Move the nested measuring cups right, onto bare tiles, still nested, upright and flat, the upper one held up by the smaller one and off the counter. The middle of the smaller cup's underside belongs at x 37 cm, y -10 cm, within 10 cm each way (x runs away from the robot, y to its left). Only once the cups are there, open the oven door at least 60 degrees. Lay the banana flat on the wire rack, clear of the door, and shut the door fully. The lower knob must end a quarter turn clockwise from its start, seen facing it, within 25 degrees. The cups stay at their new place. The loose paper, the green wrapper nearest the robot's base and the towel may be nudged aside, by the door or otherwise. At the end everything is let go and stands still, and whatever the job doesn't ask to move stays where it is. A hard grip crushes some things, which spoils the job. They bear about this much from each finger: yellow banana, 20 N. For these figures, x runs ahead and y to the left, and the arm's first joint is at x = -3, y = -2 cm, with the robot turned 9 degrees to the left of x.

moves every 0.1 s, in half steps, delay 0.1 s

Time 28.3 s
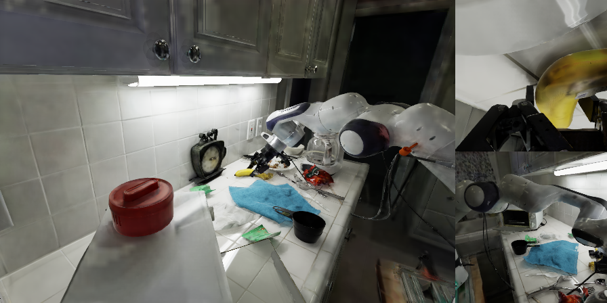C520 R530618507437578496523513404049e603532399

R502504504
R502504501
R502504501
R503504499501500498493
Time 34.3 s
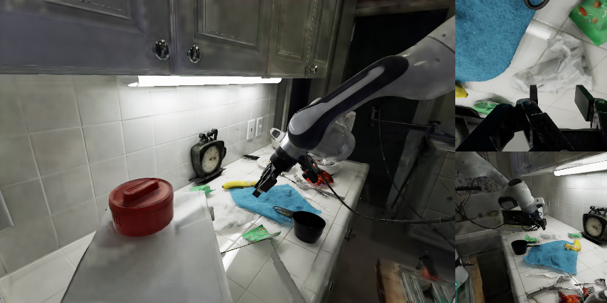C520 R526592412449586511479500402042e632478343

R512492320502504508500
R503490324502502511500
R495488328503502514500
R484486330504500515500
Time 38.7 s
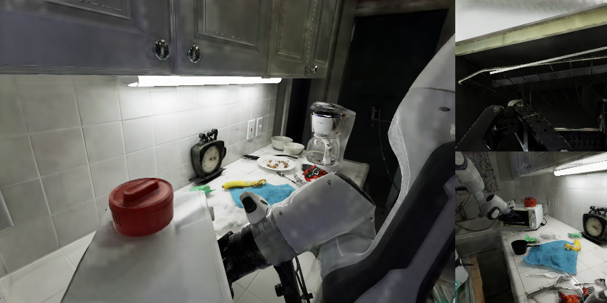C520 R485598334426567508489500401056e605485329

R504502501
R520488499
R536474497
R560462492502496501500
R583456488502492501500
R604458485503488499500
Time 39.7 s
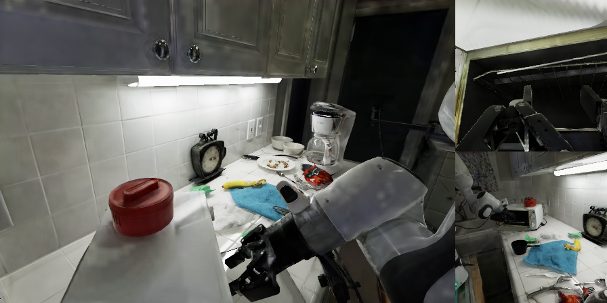C520 R503591331427568504495501400049e624479331

R582490468501484488474
R570494467501484488466
R564496469502484489475
R543494479502488494484
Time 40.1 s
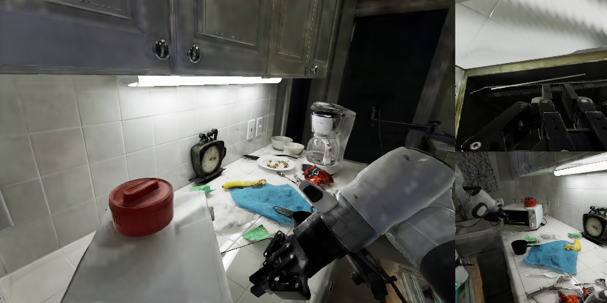C520 R515591327432574498502499400010e638477332

R525492488503490499494
R509492494503494499500
R501494498
R497494501
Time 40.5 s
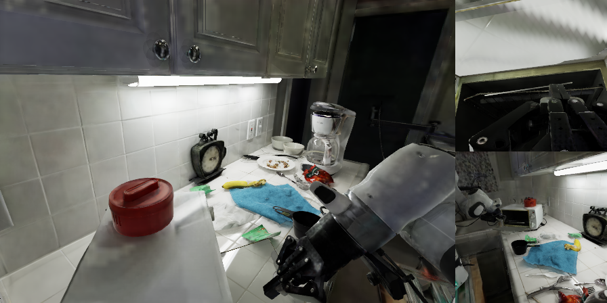C520 R520591324434575496505499400000e644477333

R494494501
R494494501
R494496501
R495496504
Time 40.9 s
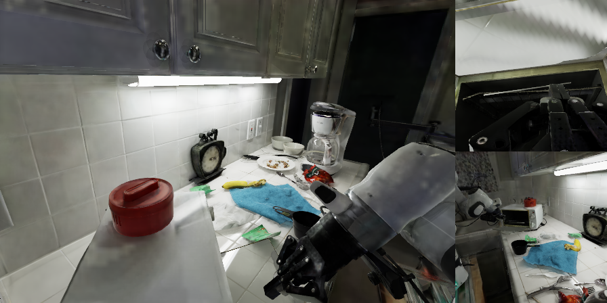C520 R520591324434575496506499400000e645477333

R495496504
R495498504
R496498502
hold
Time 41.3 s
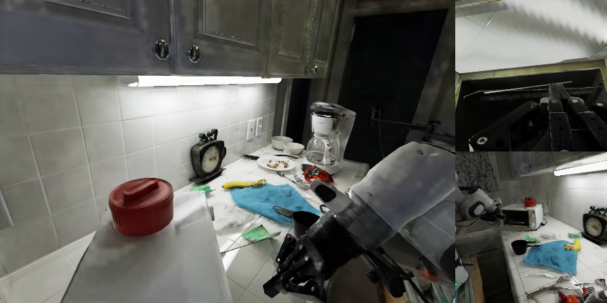C520 R520590325434575496506500400000e645477333

hold
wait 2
R503500531499506497500
R506498562499512494500
R511494609498522489500
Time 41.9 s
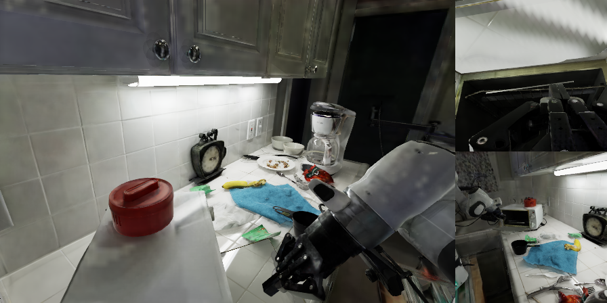C520 R520591326435576497505500400000e645477333

R513488641497528486500
R517484661498532484540
R519482665497532483540
R516484663494532484540
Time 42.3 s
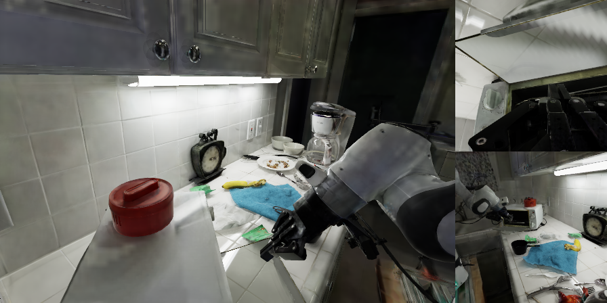C520 R522590351442581506488500401011e649477331

R512488662493532486539
R502492663489532488529
R497498666486532488520
R486506669482532491511
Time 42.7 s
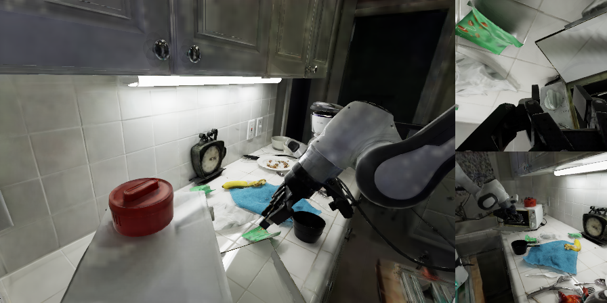C520 R525587373449585512473497404043e649477330

R476514672480532491500
R469522672476532493500
R462526672473532497500
R460530671475522498500
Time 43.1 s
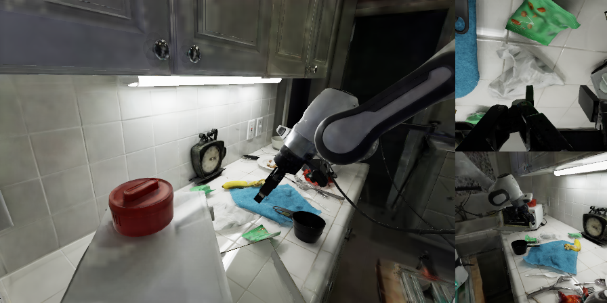C520 R525585398453588511458489410050e641477337

R460532668477514499500
R462538665481500499500
R463542663484490502500
R465546660489476505500
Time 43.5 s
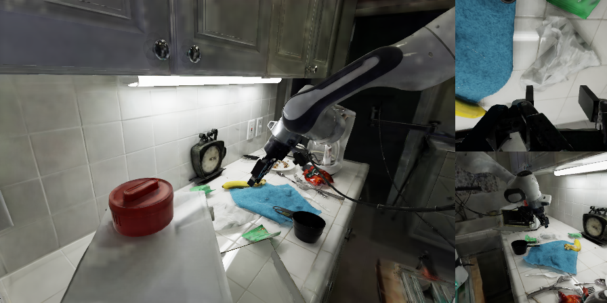C520 R523587422454589503453478415050e627479346

R467550656493468507500
R469554650496458509500
R471558644499454509500
R471558640501450510500
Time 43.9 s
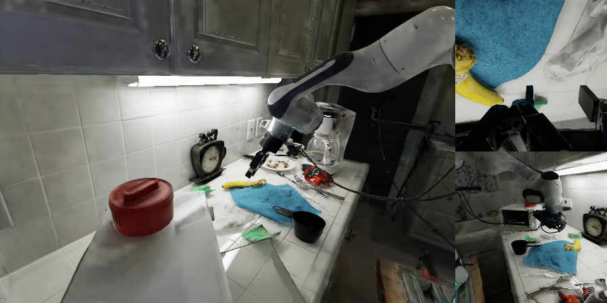C520 R522590442451586490470472409050e614486358

R470560634501448510500
R468562630499450512492
R465566628499452512492
R463572612500466507494
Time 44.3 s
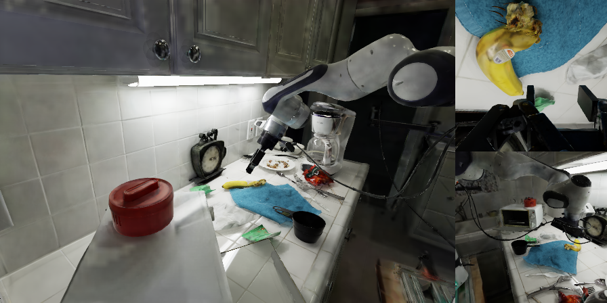C520 R523595460451584476497471404045e606498374

R463578598501480506500
R461566565501490503500
R463548538
R466530518
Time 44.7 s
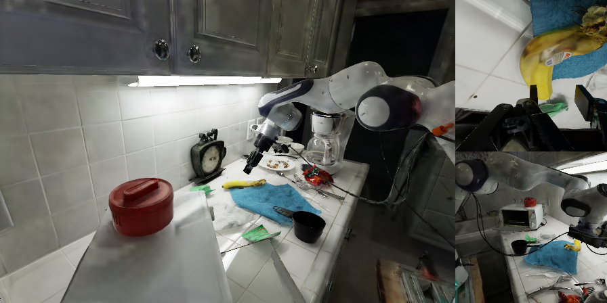C520 R522602473452583470509471405042e602513387

R472520510
R477516506
R483518503
R492516502
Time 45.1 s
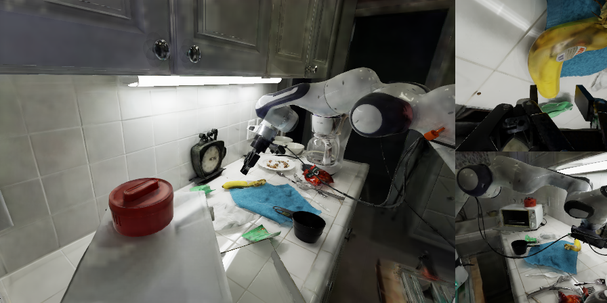C520 R519604474452582470510471405042e600517389

R494512501
R497504501
hold
hold
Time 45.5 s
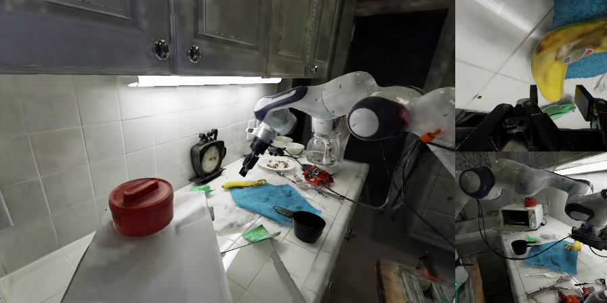C520 R518606475452582469510471405042e600519390

hold
hold
hold
hold
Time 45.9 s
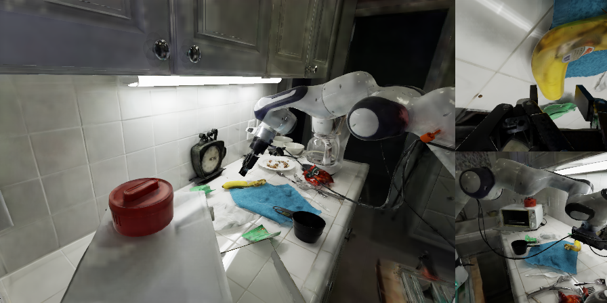C520 R518605475452582470510471405042e600519390

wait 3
R503500499
R497514501499500502516
R491528503498500506516
R492542497498500506514
R493556493499500504505
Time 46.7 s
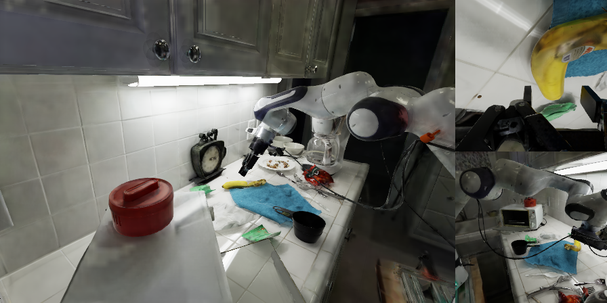C520 R517606474451582469509470405056e599519390

R497560486
R498558482
R499546483
R500534486
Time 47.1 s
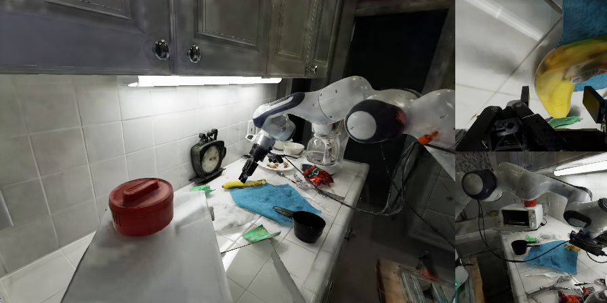C520 R517615472451582469508469405059e599520391

R498520492502496504500
R497512493501496506500
R495506497501496506491
R495506497501498506491
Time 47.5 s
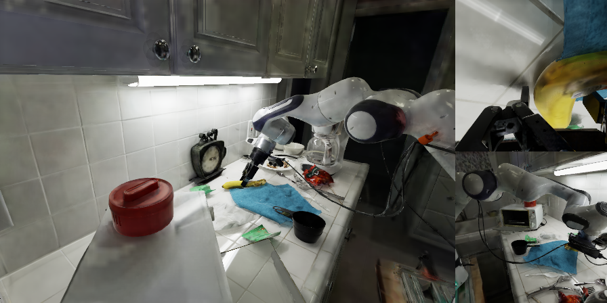C520 R518617472451582469508469405058e598520390

R495506497501498506493
R495506497502496504500
R497504498
hold
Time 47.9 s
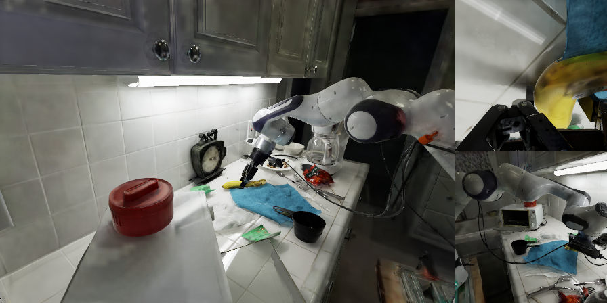C520 R517617471451581469509470405050e598520390

hold
hold
hold
hold
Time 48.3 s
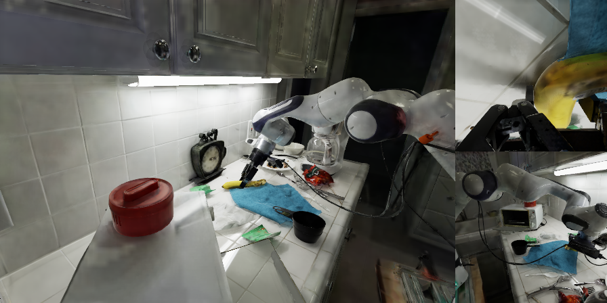C520 R517617471450581469510470405050e598520390

R502500501500500500492
R503500499500500500492
R503500499500500500493
hold
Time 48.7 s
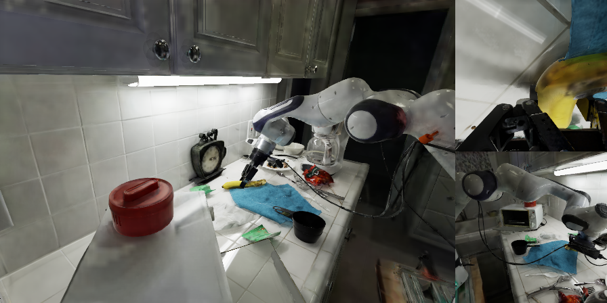C520 R517617471450581469510470405043e599520391

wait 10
R501492498
R501484498
R501462498
R501442498
R500444500
R501454498
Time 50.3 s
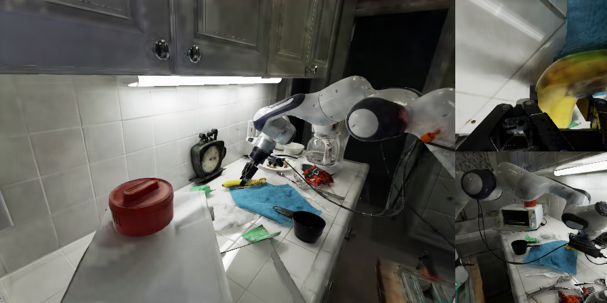C520 R517614472449581470511471405043e599519390

R505470496
R505484496
R505488496
R504488498
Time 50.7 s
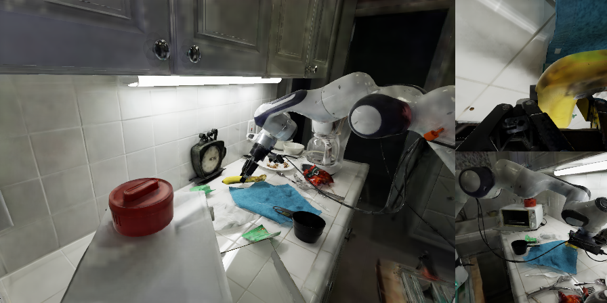C520 R517611471449580470511471405043e600517389

R500488500
R499492502
R498496503
R499500504
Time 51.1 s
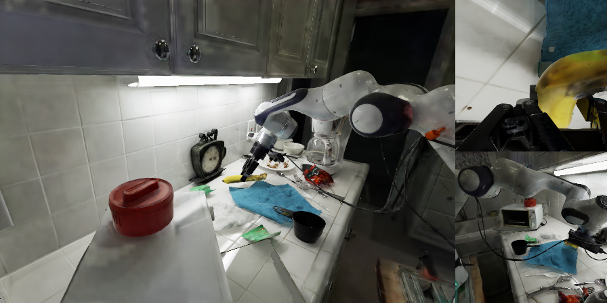C520 R517610471450581469510470405042e600517389

R498502503
R498502503
R498502503
R498502503
R498504503
R498504503
R496504502
R497504501
R499484490500502500500
R502464479
R502442461506510499500
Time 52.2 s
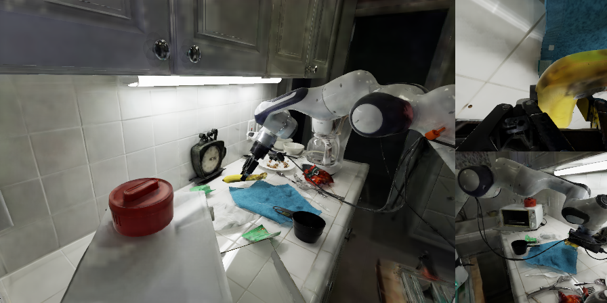C520 R517609471450581469510470405042e600515388

R506426441509518501500
R510430427514526500500
R514442415518532502500
R521456401519534501500
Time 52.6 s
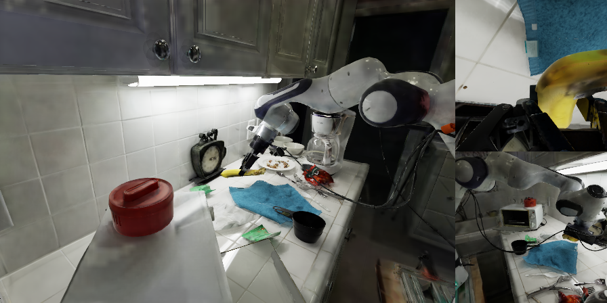C520 R515601468448582477503475403042e601507381

R526466390521536502500
R534468371521534502500
R542468355522532500500
R550468339518524498500
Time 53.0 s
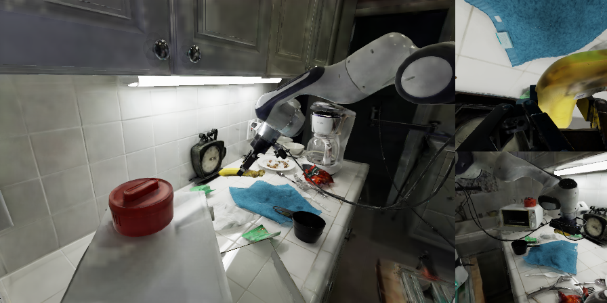C520 R514596456446584495487486402042e606494367

R559470330518516495500
R564476326516510494500
R564480326515508496500
R561484327512506496500
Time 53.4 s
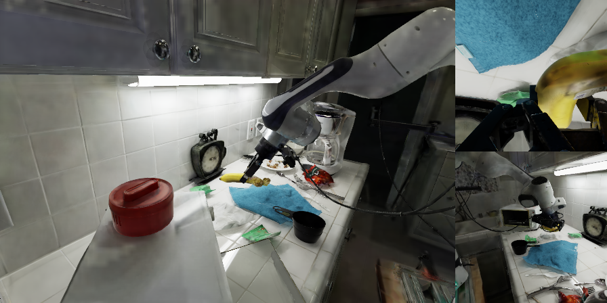C520 R517592435449586506478494403042e616483353

R561488327511506498500
R557492329509506501500
R554494329509506504500
R550496332508506506500
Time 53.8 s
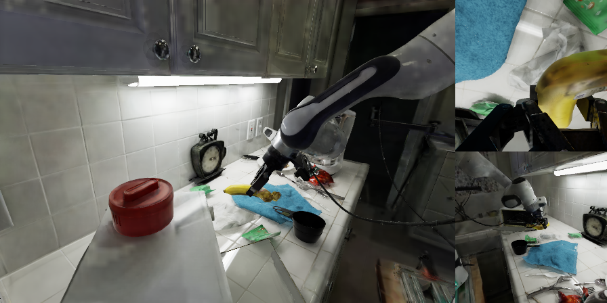C520 R521592412451587511474498403042e628478343

R547496334509506508500
R540496336508504510500
R535494340508502513500
R527494345510498514500
